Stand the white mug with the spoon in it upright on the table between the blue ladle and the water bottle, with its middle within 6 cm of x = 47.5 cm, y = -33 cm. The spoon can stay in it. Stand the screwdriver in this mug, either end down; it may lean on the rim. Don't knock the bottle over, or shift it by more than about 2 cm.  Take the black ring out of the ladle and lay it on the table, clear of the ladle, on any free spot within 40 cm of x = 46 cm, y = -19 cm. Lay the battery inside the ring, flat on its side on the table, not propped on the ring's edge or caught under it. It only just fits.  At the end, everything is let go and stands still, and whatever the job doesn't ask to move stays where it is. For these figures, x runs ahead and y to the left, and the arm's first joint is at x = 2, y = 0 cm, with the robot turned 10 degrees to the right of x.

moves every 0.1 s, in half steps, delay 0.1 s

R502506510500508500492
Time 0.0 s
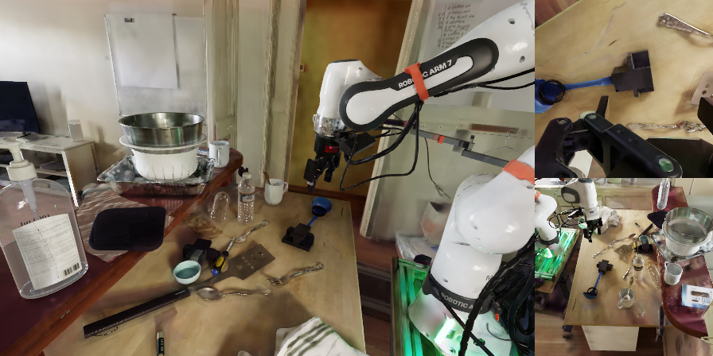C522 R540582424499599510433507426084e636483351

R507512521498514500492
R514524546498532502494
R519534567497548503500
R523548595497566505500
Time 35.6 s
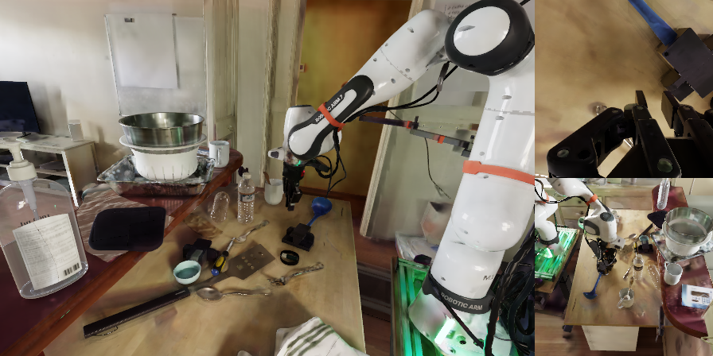C522 R524613457501600502535502406020e595484386

R479468654494418501500
R479468652494418501500
R477466653495420503500
R478466640495426503500
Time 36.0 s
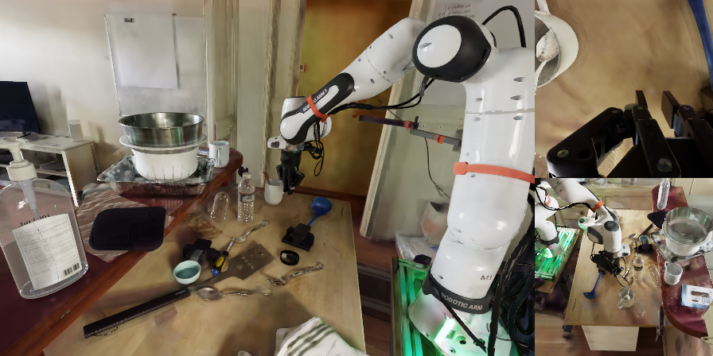C522 R524609477502600502565500424020e590488395

R477466628493430504500
R477470606493442504500
R475474590493452506500
R475488563494468508500
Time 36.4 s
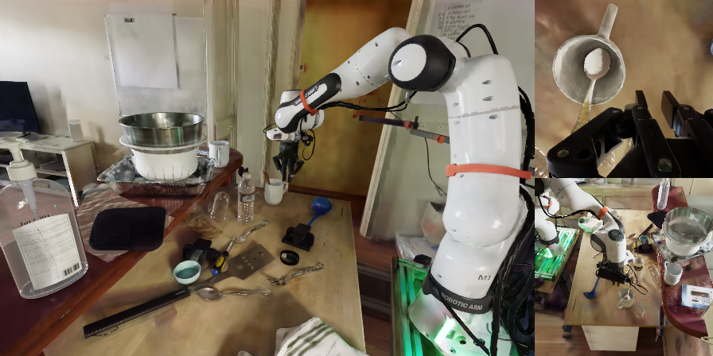C522 R523605498503600502587498451020e586495405

R476498540495480507500
R480498519495488507500
R481494506495492507500
R485486499495494507500
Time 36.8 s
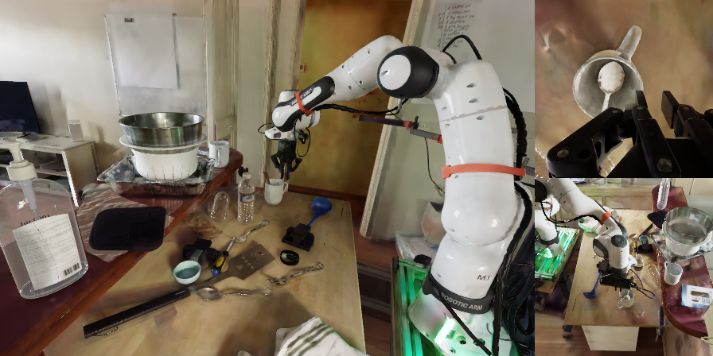C522 R522607503503600502590498457020e584498410

R487482497495494507500
R489482496495494507500
R491484496495496507500
R493486495495496505500
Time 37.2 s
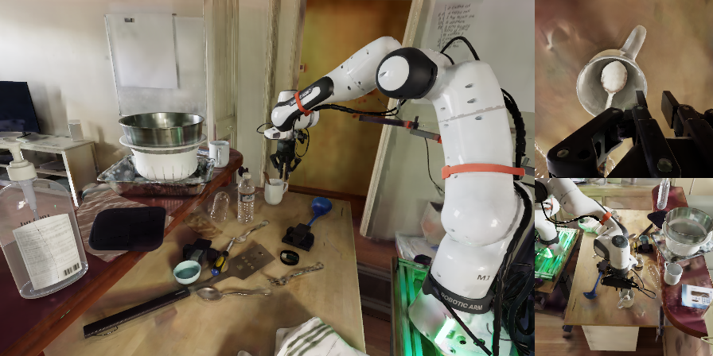C522 R521606503502600501591499458020e584499410

R497490497
R497494497
R499496496
hold
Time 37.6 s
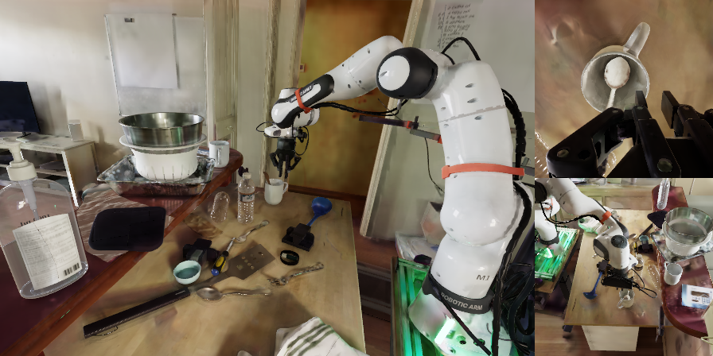C522 R520605503500600500591500459020e584499410

hold
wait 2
R504510499500502500510
R504522501500502500510
R507542503500502500507
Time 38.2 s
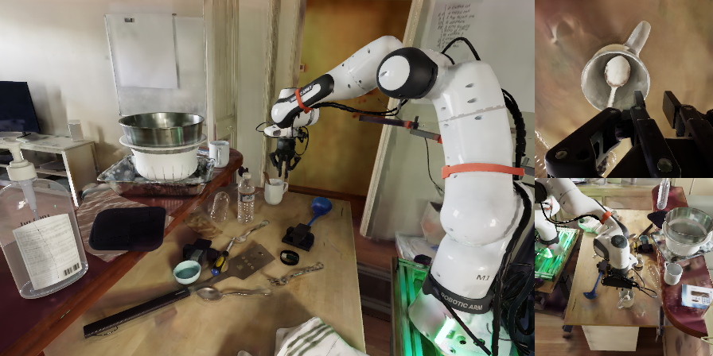C522 R520605503500600500591500459030e584499411

R507564505
R503572505
R500574508
R497560507
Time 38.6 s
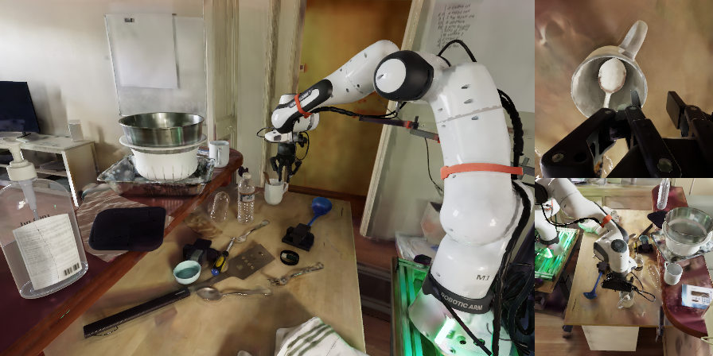C522 R522613503501600498591498459030e583501412

R495548507
R495530507505500503500
R495518507505500503500
R495512507505500503500
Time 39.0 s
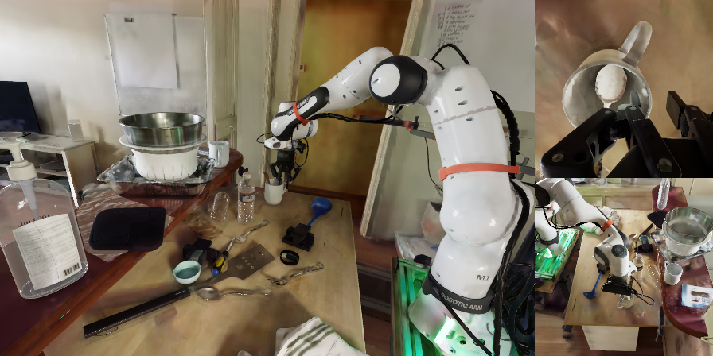C522 R522617503502600498591498459030e582503414

R497510505
R497510505
R497510505
R498510502
R498508502
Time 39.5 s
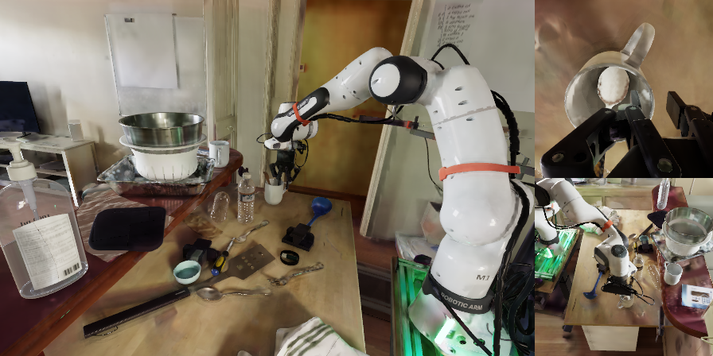C522 R521618504501600499591499459030e582503414

R500504500
hold
hold
hold
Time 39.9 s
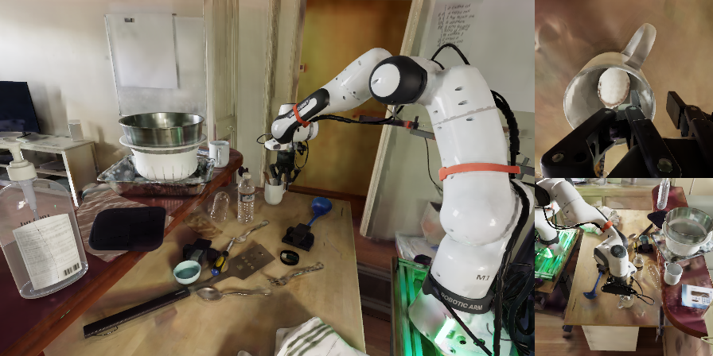C522 R521619504500600500591500459030e582503414

hold
R500500500500500500470
R500500500500500500470
R500500500500500500473
R500500500500500500482
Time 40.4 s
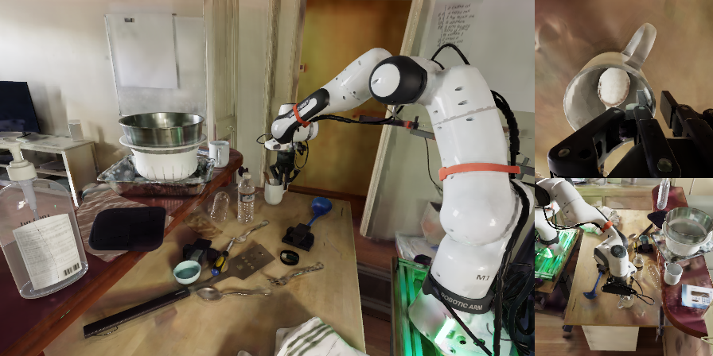C522 R521619504500600500591500459009e582503414

R502500500500500500491
R504502499500500498493
R504502499500500498493
R504502499500500498493
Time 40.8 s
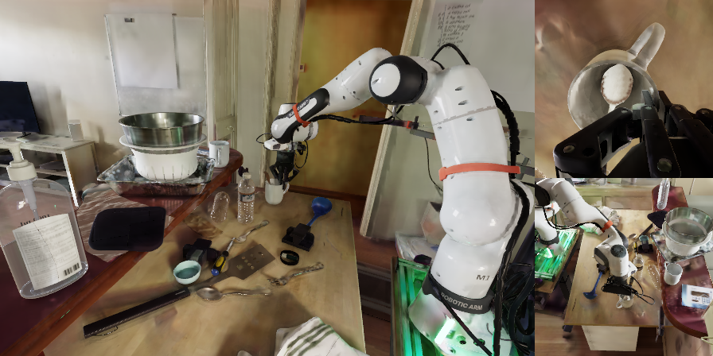C522 R521618504500600500591500459007e582502414

R504502499
R504502499
R504502499
R504502499
R504490499
R506478499
R511462485
R517446474500498498493
R530444444500492500493
R539446417502486500493
R548454393502482502493
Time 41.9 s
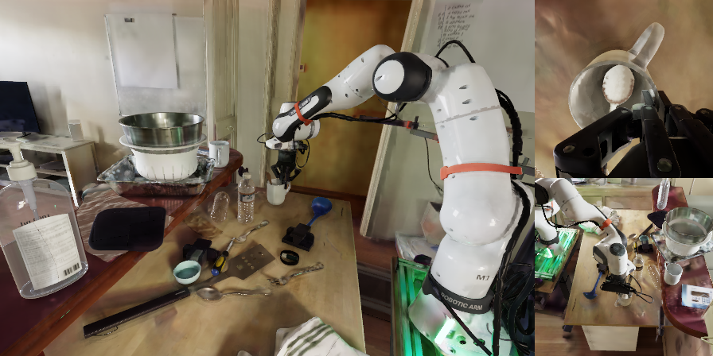C522 R524616499501600498592498461007e585499410

R551460380504480501493
R551464380507478503493
R550468384507478505493
R542480404507482505493
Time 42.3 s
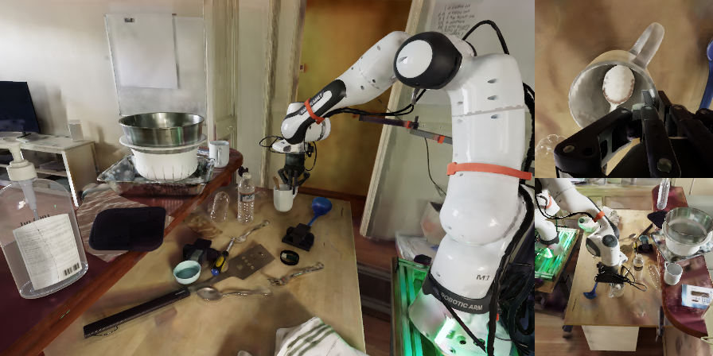C522 R531615482502600496595497470007e590491401

R534492423509486504493
R520500452509492504493
R507506476509494504493
R499504494509496504493
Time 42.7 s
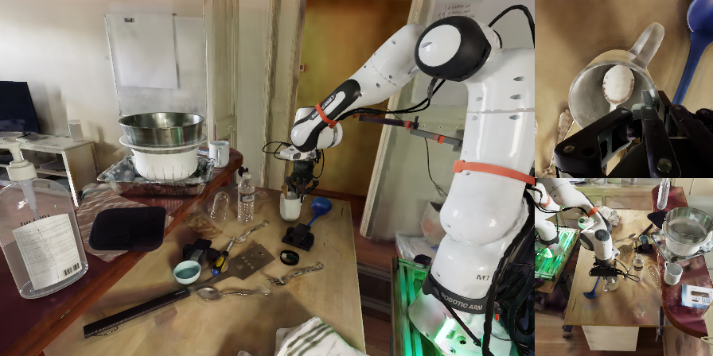C522 R536618472501600497597498474007e594487395

R497508497505496503493
R496508499
R496506499
R496506499
